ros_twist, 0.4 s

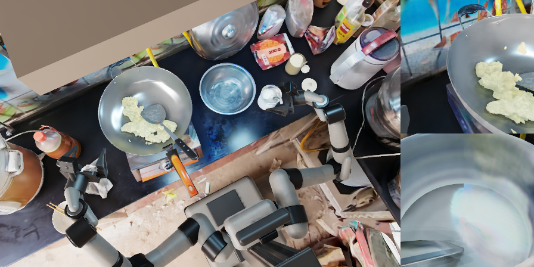R 383 -274 190, 46 82 -36, 87 -49 -1, 73. L 448 380 361, 80 -54 -27, -56 -83 1, 88. Camera 127 155 1231, 24 -12 -96, -45 -89 0

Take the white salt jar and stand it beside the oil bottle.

right_twist: {linear: {x: 0.008, y: 0.216, z: 0.131}, angular: {x: 0.01, y: 0.01, z: 0.46}}
right_gripper: {position: 0.032}
left_twist: {linear: {x: -0.067, y: -0.229, z: 0.084}, angular: {x: -0.01, y: -0.01, z: -0.82}}
left_gripper: {position: 0.090}
